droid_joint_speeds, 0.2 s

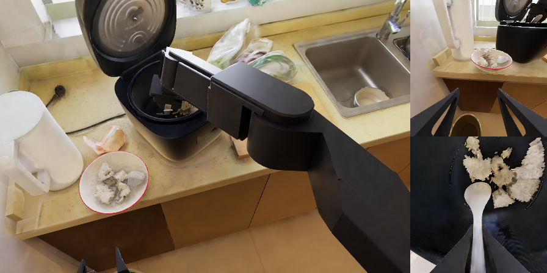R joints -79 -12 85 -17 -107 -44 66, 629 31 149, 5 22 -97, -32 -92 -23, 15. L joints -28 1 10 119 4 -5 -15, 307 253 89, 97 7 -24, 7 -100 0, 70. Camera 113 71 773, 54 -15 -83, -27 -96 0

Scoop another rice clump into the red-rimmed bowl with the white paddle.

[0.01, -0.01, 0.01, 0.13, 0.02, 0.20, -0.01, 1.00, 0.00, 0.00, 0.00, 0.00, 0.00, 0.00, 0.00, 0.30]
